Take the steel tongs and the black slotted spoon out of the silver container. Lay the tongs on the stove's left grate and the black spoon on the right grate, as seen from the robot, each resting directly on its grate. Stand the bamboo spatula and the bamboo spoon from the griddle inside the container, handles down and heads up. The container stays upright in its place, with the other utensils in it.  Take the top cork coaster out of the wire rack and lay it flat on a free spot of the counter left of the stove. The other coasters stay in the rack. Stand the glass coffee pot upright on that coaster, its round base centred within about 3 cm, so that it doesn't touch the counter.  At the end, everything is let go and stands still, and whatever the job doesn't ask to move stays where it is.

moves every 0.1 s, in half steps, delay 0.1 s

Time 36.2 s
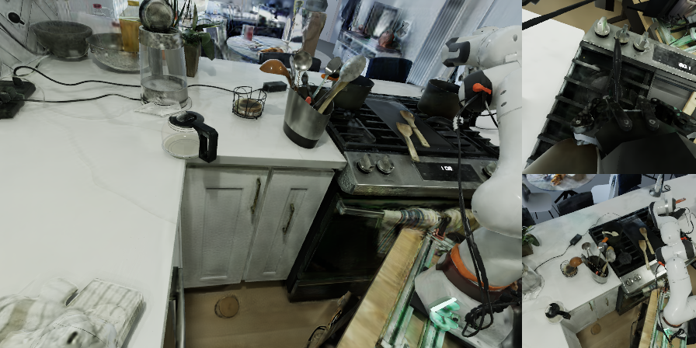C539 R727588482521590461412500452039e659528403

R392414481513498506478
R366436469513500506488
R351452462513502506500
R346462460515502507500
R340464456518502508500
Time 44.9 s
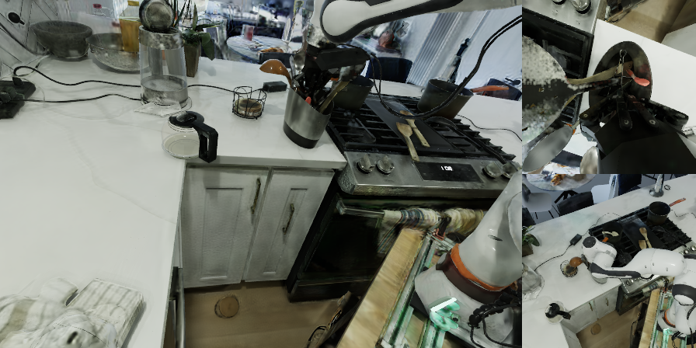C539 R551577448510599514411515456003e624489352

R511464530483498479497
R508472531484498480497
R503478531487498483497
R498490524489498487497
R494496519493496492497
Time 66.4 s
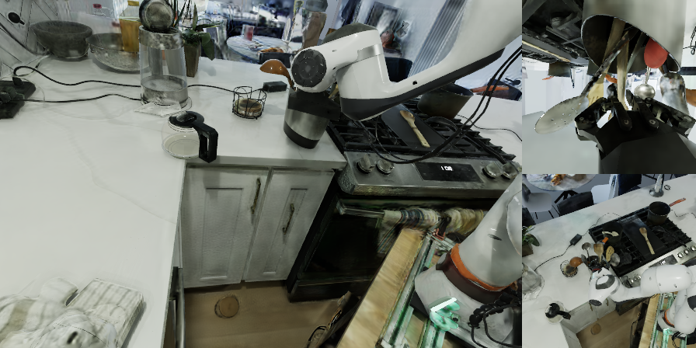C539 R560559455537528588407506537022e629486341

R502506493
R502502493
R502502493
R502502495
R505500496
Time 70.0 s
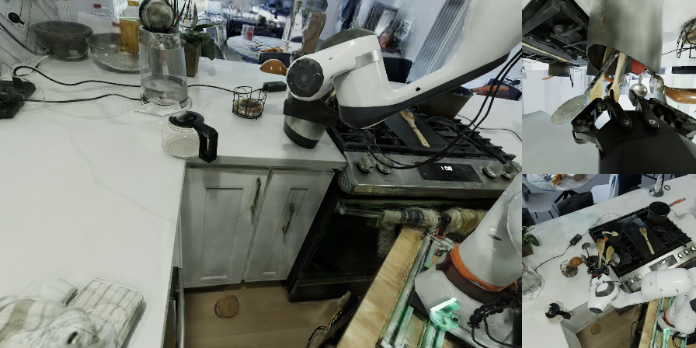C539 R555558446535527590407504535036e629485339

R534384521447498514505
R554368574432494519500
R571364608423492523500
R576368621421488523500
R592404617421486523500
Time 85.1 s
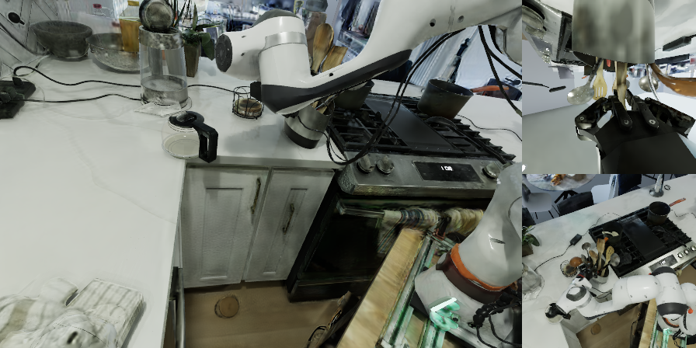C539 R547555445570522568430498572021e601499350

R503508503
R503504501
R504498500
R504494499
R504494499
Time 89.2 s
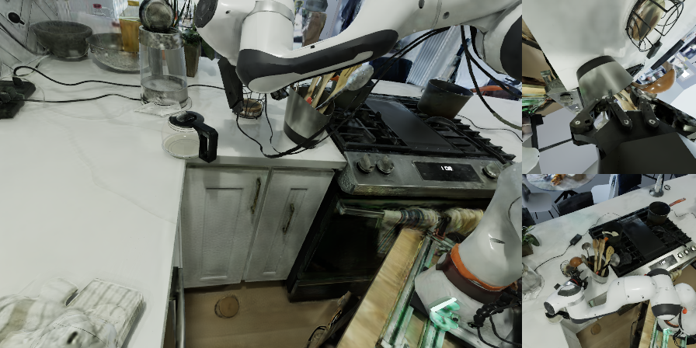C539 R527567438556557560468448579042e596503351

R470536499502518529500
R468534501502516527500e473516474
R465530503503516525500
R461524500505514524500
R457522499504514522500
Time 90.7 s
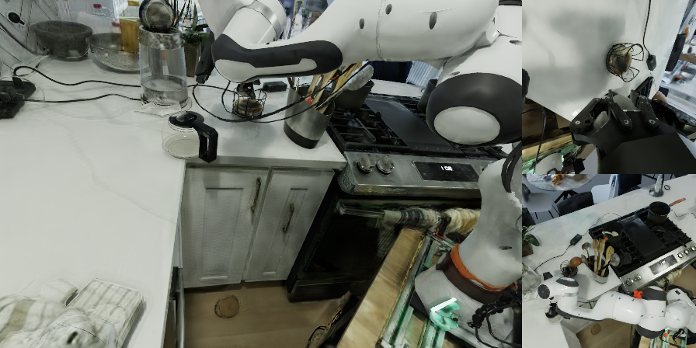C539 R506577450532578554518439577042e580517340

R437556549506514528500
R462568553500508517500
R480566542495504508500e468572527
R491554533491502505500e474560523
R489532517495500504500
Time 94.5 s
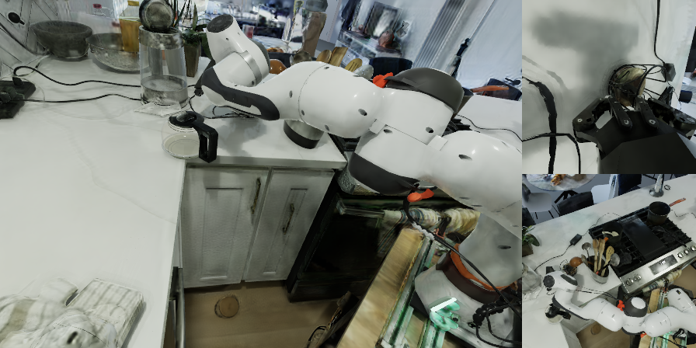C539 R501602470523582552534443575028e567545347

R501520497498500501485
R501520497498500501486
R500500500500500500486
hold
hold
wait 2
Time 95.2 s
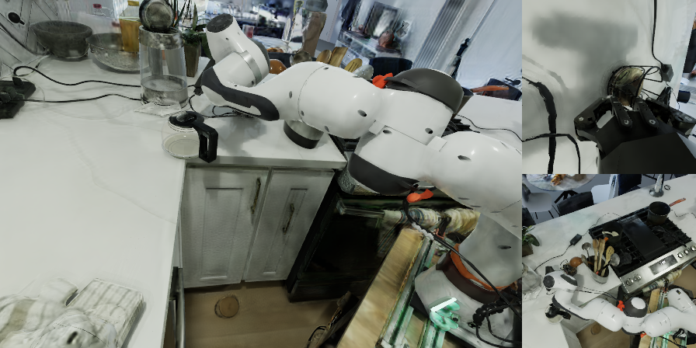C539 R501601470523582552534443575024e567546346

R502504499
R502504499
R502504499
R502504499
R504514499
R506524498496502500490
R506524498
R506524498
R506524498
R506524498
R506524498
R506524498
R506524498
R506524498
R506524498
R506522498
R506522498
R506522498
R506522498
R506522498
R506522498
R506506498503502497490
R506488500512502493490
R506458498522502490490
R506428498531502486490
R503402492531504486478e489518455
R503386490530504489482e491514459
R505396490524504491485
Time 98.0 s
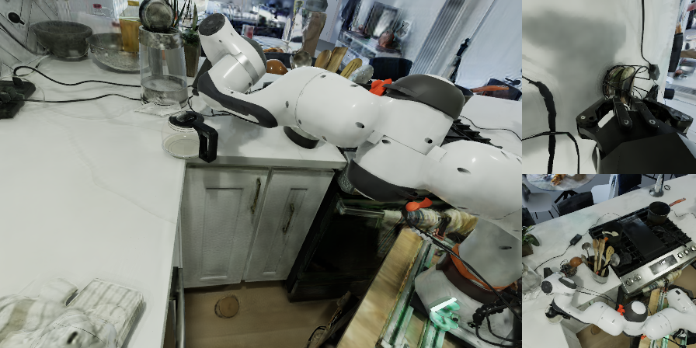C539 R500594470528574561529433568014e566547343

R502414489519504495487
R502442493512504498487
R504460494508504499487
R505470496506504498490
R503474497
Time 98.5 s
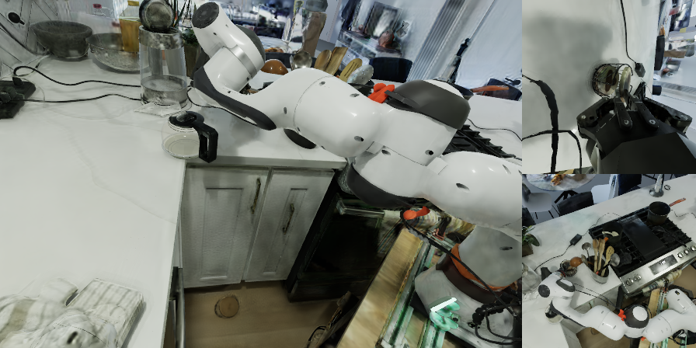C539 R500584469530569566527427563012e566548340

R502474495
R500472496
R500474496
R498482494
R499492496
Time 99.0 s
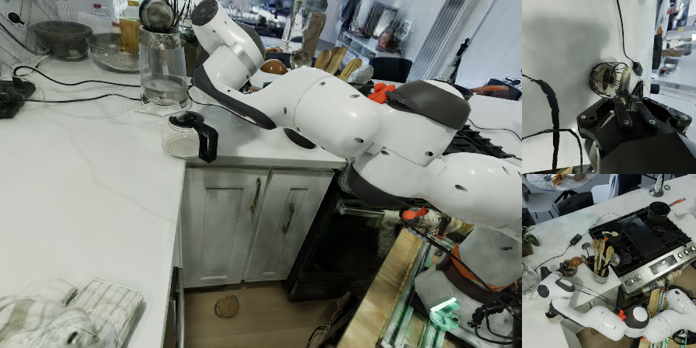C539 R501582469531567567527426562012e566548340

hold
hold
hold
hold
R494494483
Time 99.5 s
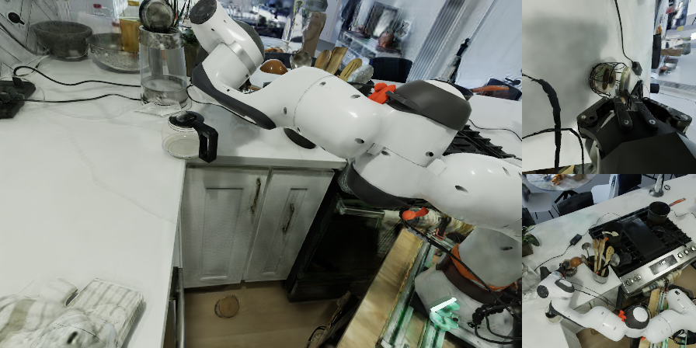C539 R501581468532567567528426561012e566548339

R485488467
R480476437
R478464414500498500490
R503460418498492501490e502492403
R533460430499488503490e507490382
R561466447496484501490
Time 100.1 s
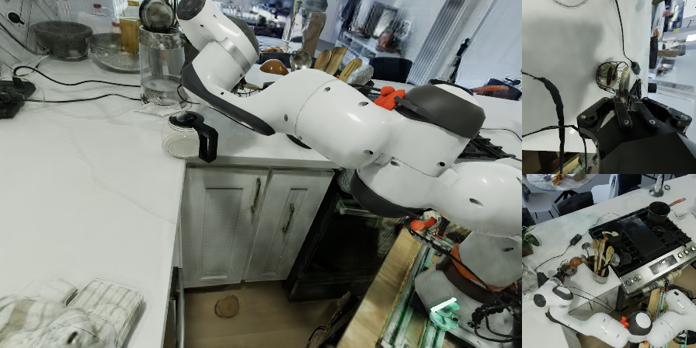C539 R497576457531566569526425560012e566547331

R578472462496480501490
R574496459496474501490
R569516450497470503490
R562532438495466504490
R559536430494464502490
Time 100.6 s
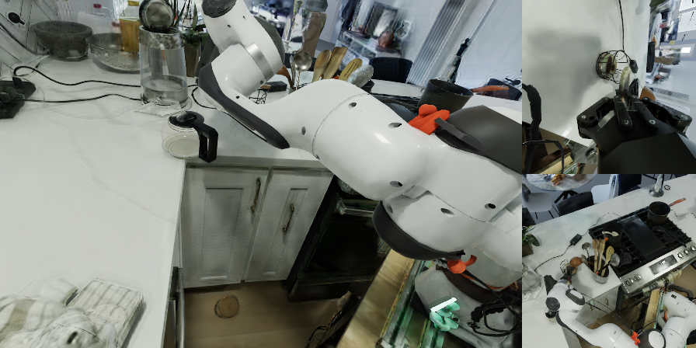C539 R506572448524565572519424562012e569546310

R558544422494462502490
R557548419495460504490
R555558413495458504490
R553566407493456503490
R550578406493454503490
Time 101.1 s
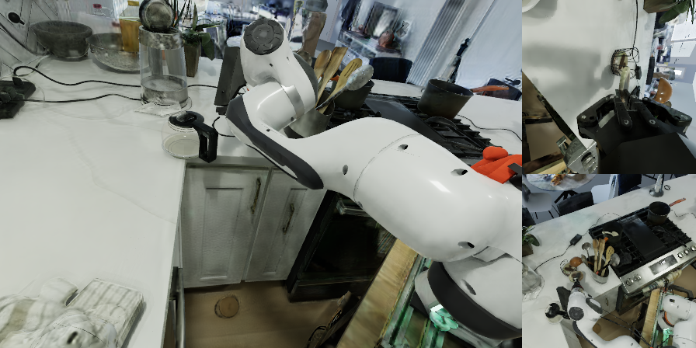C539 R514579434508565576505424565012e579545289

R546582408493452503490
R541590427493464503490
R537596445493476503490
R525586471494486502490
R515570490496492501490
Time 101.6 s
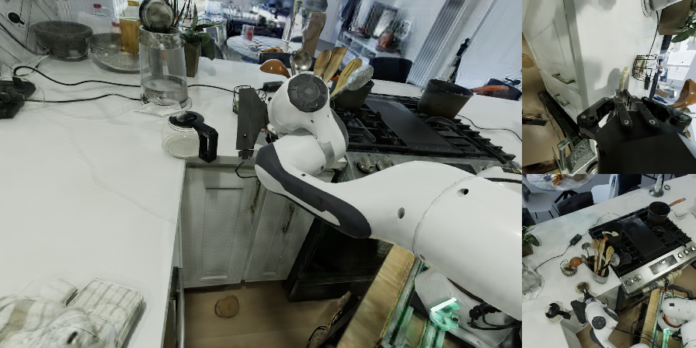C539 R520596419493566575492425566012e591541276

R509552501497494503490
R504538505498494505490
R505526507496496506490
R508522505495496504490
R510522503493498503490
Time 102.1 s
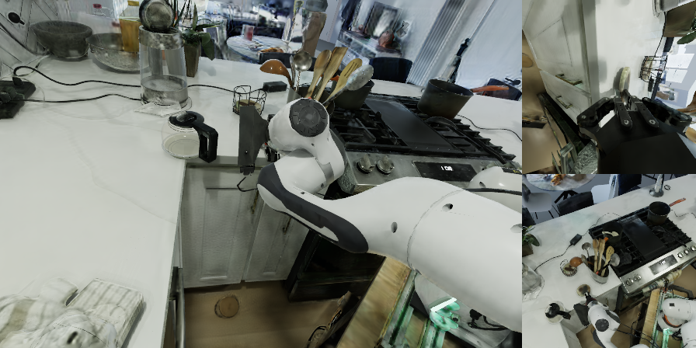C539 R520603419491565576491424564012e591543275

R510520503492498501490
R509520501492498501490
R509520501492498501490
R509520501492498501490
R508518499492498501490
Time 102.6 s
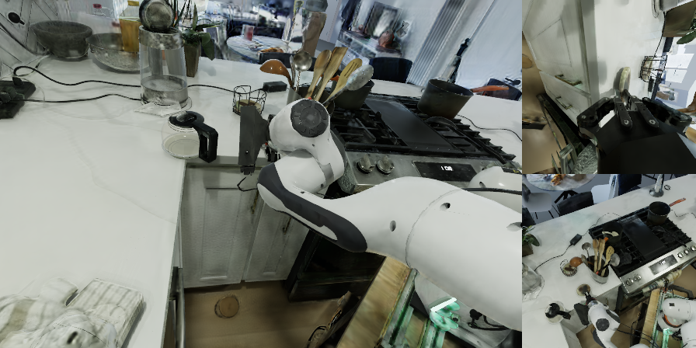C539 R520603419491565576491424564012e591542276

R507518497493498498490
R507518495493498498490
R507518495493498498490
R506518493
R506518493
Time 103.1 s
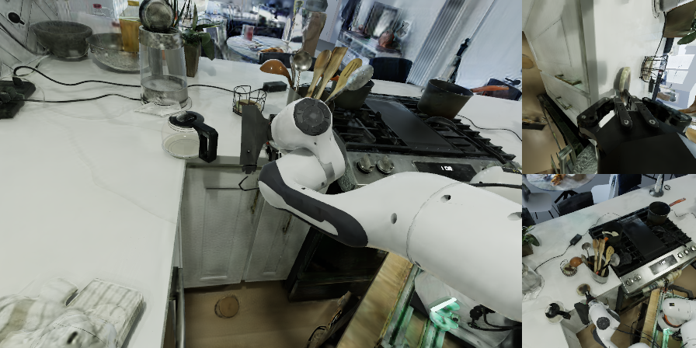C539 R521603420490565575491424565012e590541277

R506518493
R504518494
R504518494
R504518494
R504518494495500498516
R504518494496500500516
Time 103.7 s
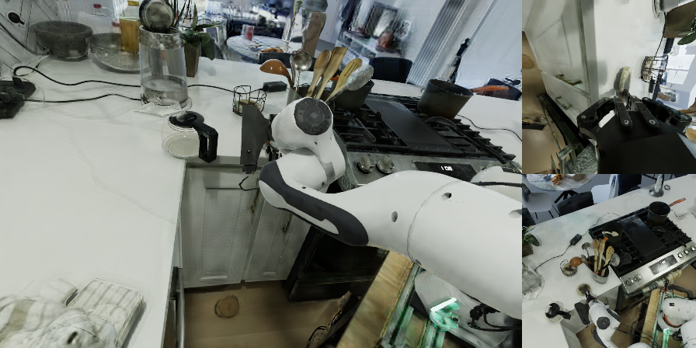C539 R521603420489566575491424565012e590540277

R504516494496500500516
R502502499498500501509
R502496499
hold
hold
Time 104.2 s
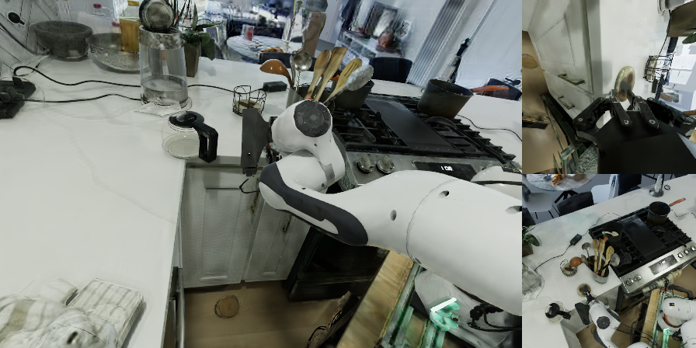C539 R521606419490567573491426566028e590539277

R501496497
hold
hold
hold
hold
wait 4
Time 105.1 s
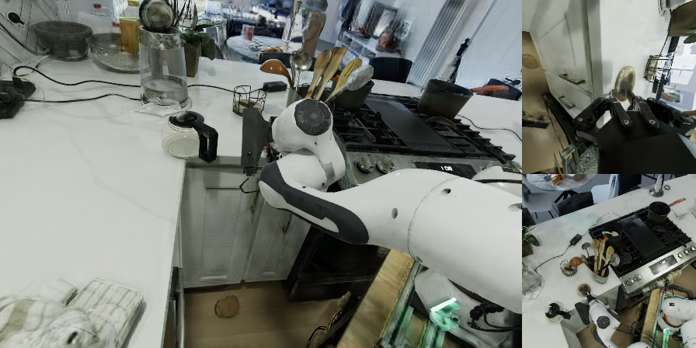C539 R521606419490568573491426567028e590539277

hold
hold
R499496503
R499496503
R500496504
R500496504
R500496504
R500496504
R499498503
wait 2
R501492487
R504484471
R505462457
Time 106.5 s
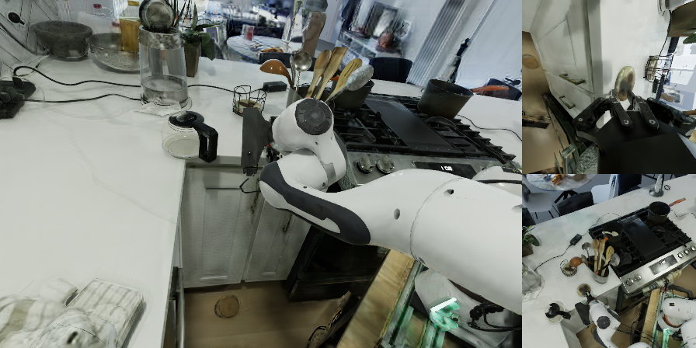C539 R521605418489568573491426567028e592539277

R511446449
R504430449496506506527
R499422451490510512527
R490446461479520529525
R482472468468528544516
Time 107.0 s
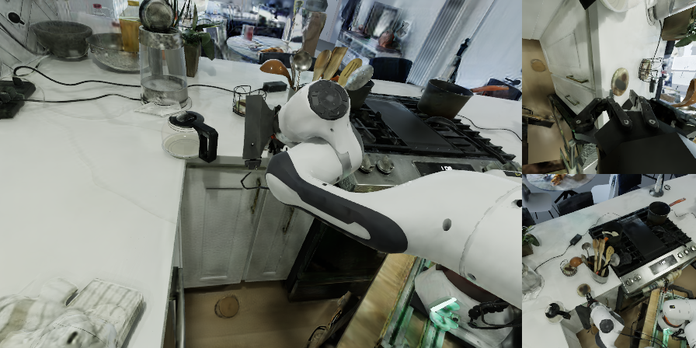C539 R520594409486569571494428569042e599537271

R466490466459532554508
R450494459452532559500
R427472444449532562500
R411452429446530566500
R397424415446530566500
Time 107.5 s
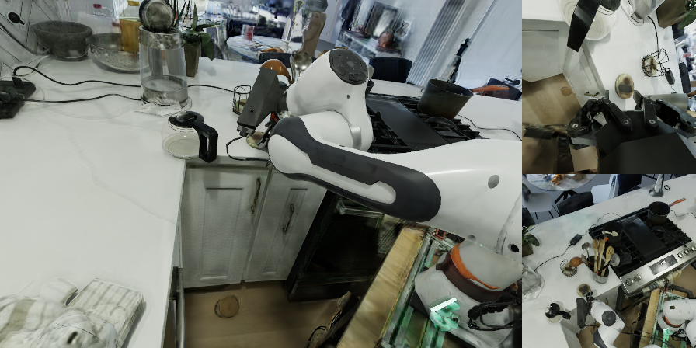C539 R515589404474577558529448581055e602529273

R391408404447530563500
R395410409448528560500
R400420418451526557500
R409460447464520539500
R414494471475512524500
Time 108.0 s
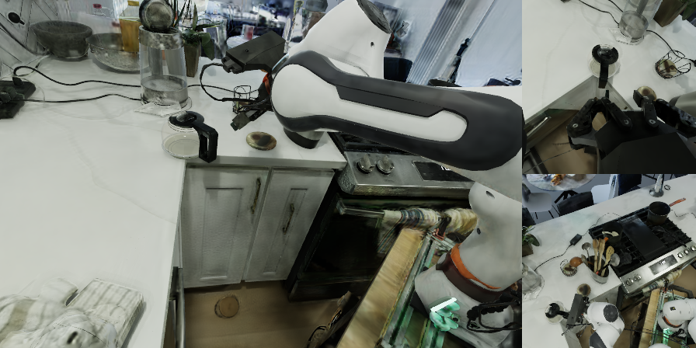C539 R498574390453577543555488583055e607521275

R430518490483508513500e457512523
R441528503489506506500e452520520
R458522507493504505500
R470512505
R477504500
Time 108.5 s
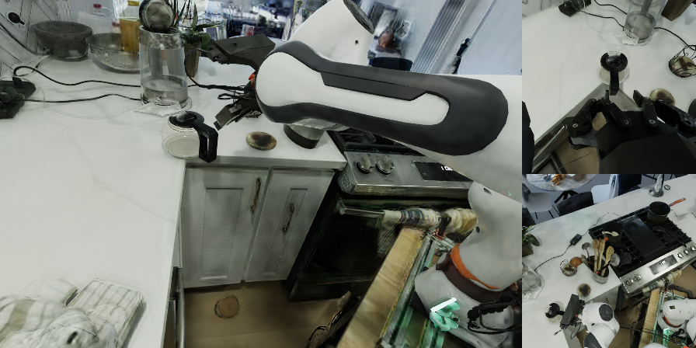C539 R490576389448577538558499581055e603520278

R479500495
R481502494
R484502497
R490504502
R494502502
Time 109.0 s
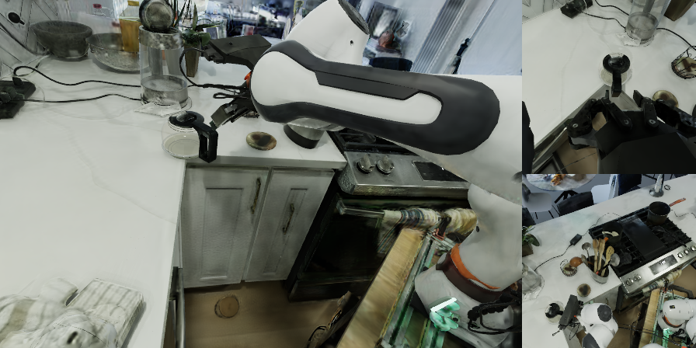C539 R487576388448577537558500581055e602521279

hold
hold
hold
hold
hold
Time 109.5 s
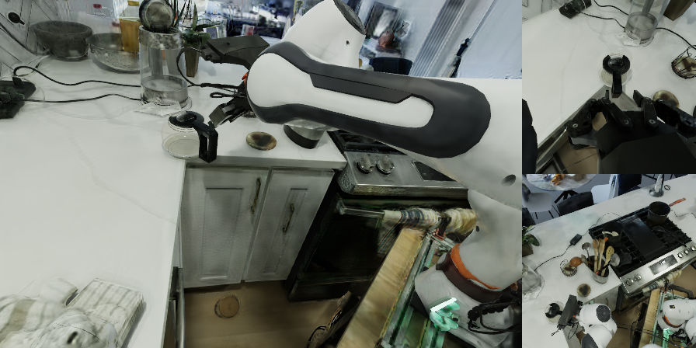C539 R487576389448577538559500581055e600522279

hold
R491514505
R482526513
R466542524
R455552534
R454546537e444534528
R458540535e449534524
R466528530506498500500
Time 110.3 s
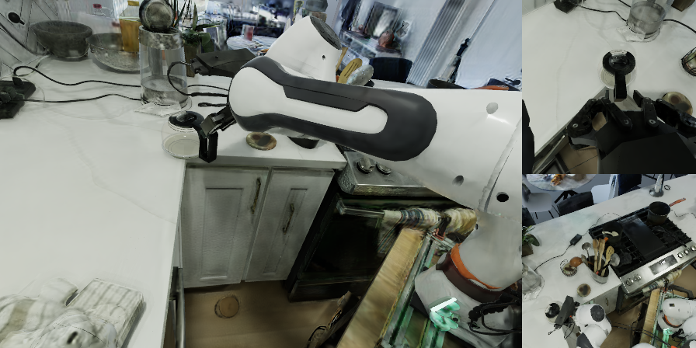C539 R481585392449578536560503580055e595524282

R472524523506498500500
R480512516506498500500
R486504509506498500500
R492498507504498500500
R495496504
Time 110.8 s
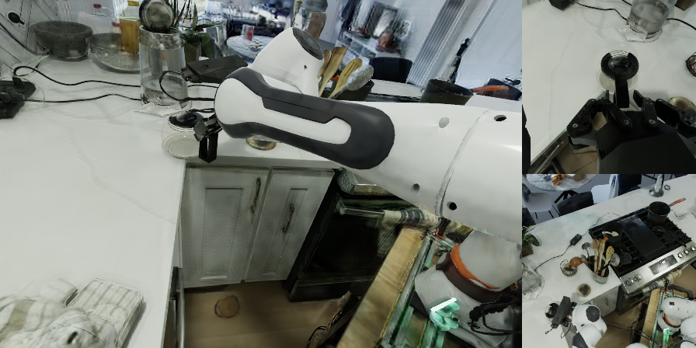C539 R478589395449578537560501580055e590529285

R498498505
R498498505
R500498504503498501460
R500498504503498501460
R499500503503498501460
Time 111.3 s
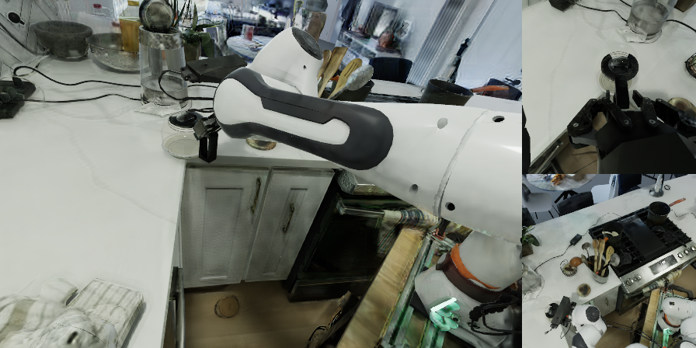C539 R477589395449577538560501580048e589529285

R500500500503498501460
R500500500500498500465
R502500499500498500473
R502500499500498500473
R502500499500500500473
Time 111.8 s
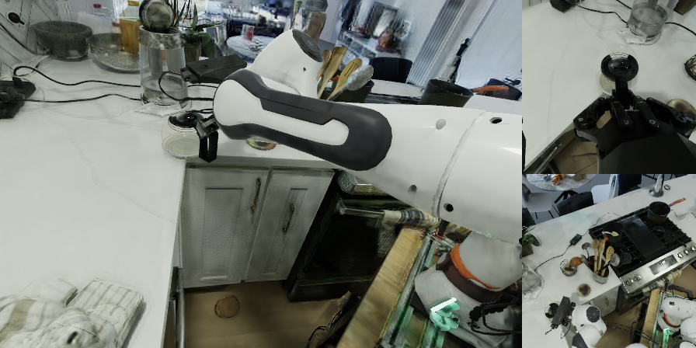C539 R477589395449577538560500580027e589529285

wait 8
R502476499
R502454499
R522424507498504501490
R541400512498506501490
R584416524496516500490
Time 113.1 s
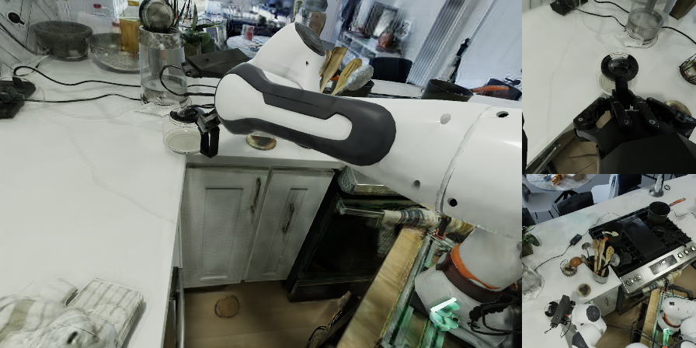C539 R478584397449576540560499580027e590528285

R622444535496524500490
R650474541495530498490
R662490543495532498490
R664492543497532499490e541516450
R662486543498534501490e535524450
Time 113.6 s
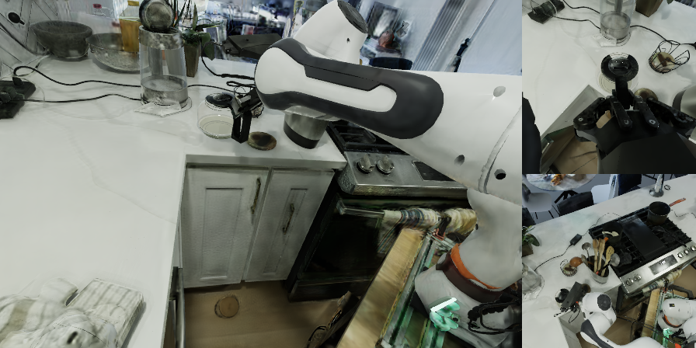C539 R500577407455577546571500570027e596524281

R643482540501532502490
R627480535503530501490
R587496520503522503490
R557512510505514502490e497552465
R526514501506508504490e492556469
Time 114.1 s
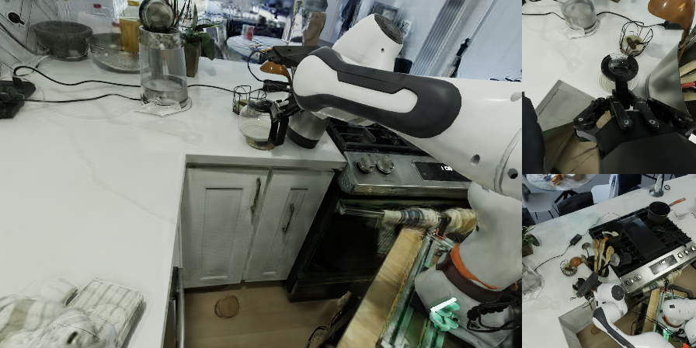C539 R525581416464579550582500558027e600524278

R507512497508506503490
R497504499508502503490
R494500500508502503490
R496498501507500502490
R496496501
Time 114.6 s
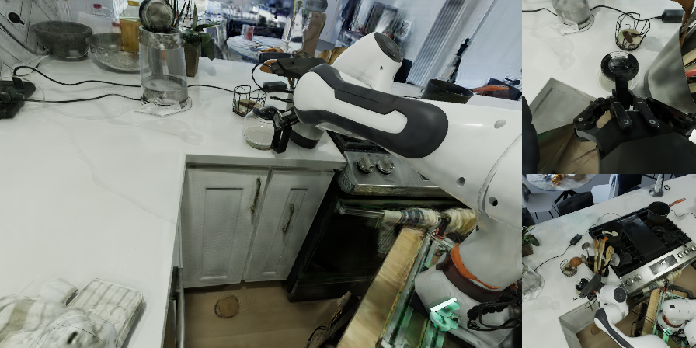C539 R527587416465578552583500555027e599529275

R498496501
R498496501
R498496501
R498496501
R498496501
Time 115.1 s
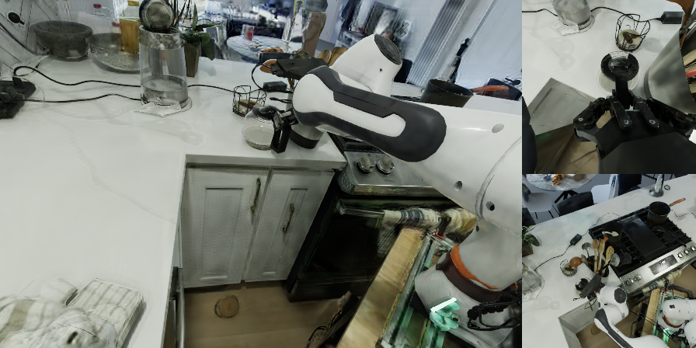C539 R527587416465577553583500556027e599530275

R498496501
R500496500
R500496500
R500496500
R500496500
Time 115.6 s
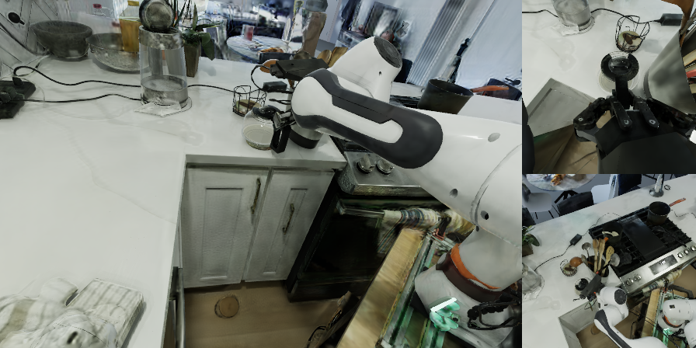C539 R527587416465577554583499556027e598532274

R501496502
R501496502
R501496502
R500496500498500501533
R500496500498500501533
R500496500498500501533
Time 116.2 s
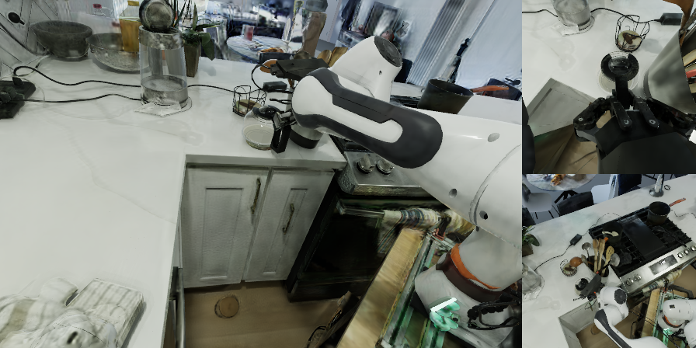C539 R527587416465577553583500555030e598532274

R498496501500500500526
R498496501500500500518
R497498499500500500510
hold
hold
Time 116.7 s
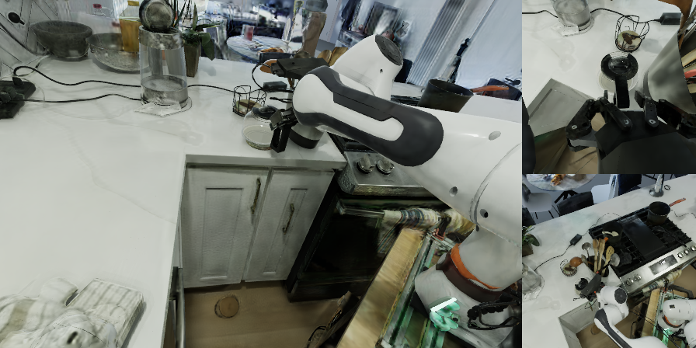C539 R527586416465577553583500555060e598532274

hold
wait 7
R502476499
R501452497
R512418487
R522394474
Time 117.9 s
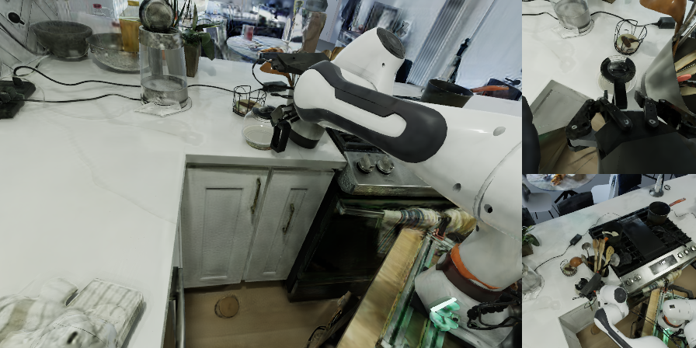C539 R528582417465577554583498555060e599531274

R542394458e549510460
R557404446e556526449
R558432450
R552456457
R535482468e516552464
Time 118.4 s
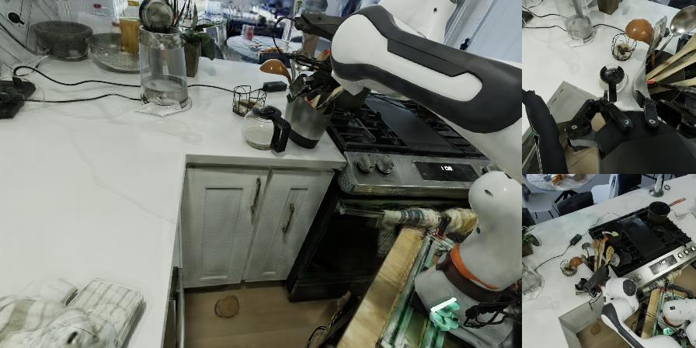C539 R535562412464577552582501557060e606529270

R521496477e505548473
R512502487
R507502491
R505502492
R502500493
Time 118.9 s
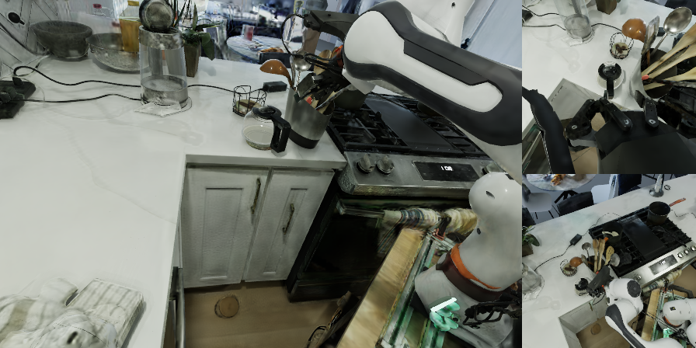C539 R538561409465578553583500556060e608533267

R500500494
R496500495
R497500497
R497502497
R497502499
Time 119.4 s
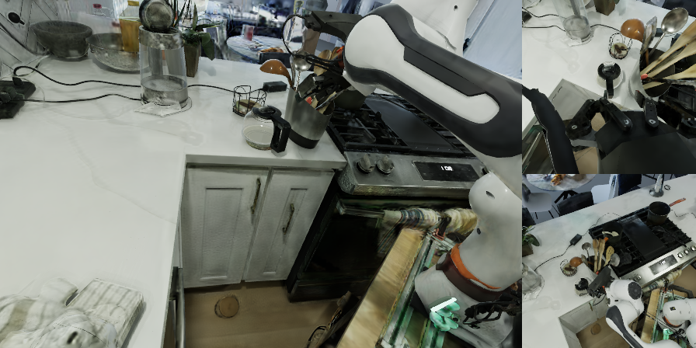C539 R539561409465577554584499555060e607536266

hold
hold
hold
hold
hold
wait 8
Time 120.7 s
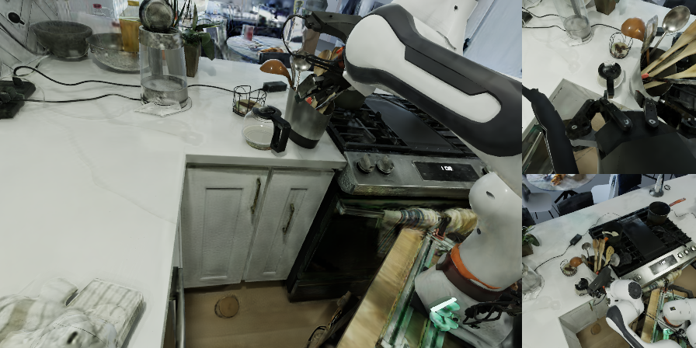C539 R538561408465577553584500555060e608535266

hold
hold
hold
hold
hold
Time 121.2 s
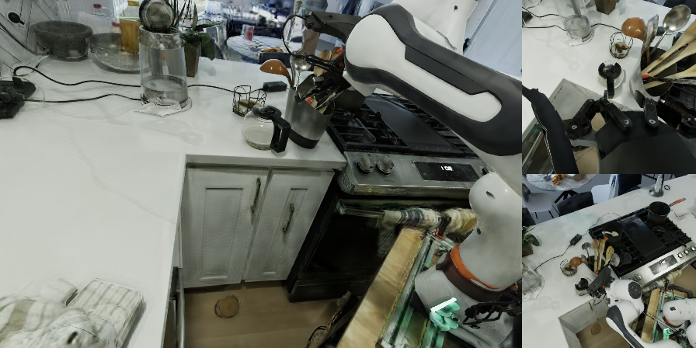C539 R538561408465577553583500555060e608535266

done
